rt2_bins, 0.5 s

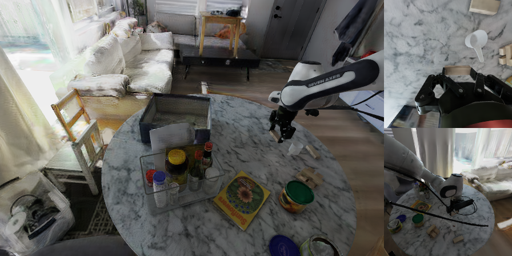R 614 -310 60, 0 -1 -100, -90 44 0, 75. Camera 361 420 600, 59 -51 -63, -61 -79 7

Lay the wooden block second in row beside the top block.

0 69 135 133 129 128 158 155
